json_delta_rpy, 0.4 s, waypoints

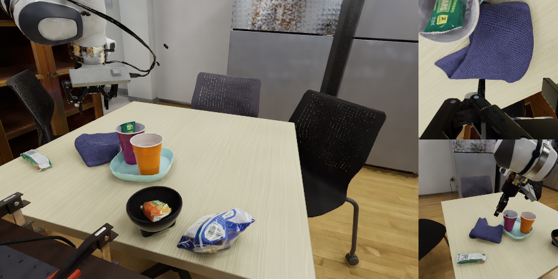R 549 204 178, 23 29 -93, -81 58 -1, 69. Camera -2 -345 421, 86 28 -43, 33 -94 5

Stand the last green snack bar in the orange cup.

{"arm": {"position": {"x": -61.0, "y": 145.6, "z": -52.6}, "rotation": {"roll": -23.1, "pitch": 16.8, "yaw": 8.0}}}
